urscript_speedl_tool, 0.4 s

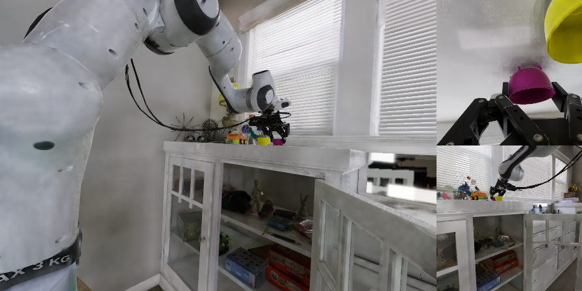R 296 -45 877, 42 77 48, -70 -7 71, 59. Camera 373, 0 0 100, 100 -6 0

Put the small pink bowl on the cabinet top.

speedl(in_tool([0.005, 0.003, -0.066, 0.04, 0.03, 0.04]), a=5)
rq_move(35)
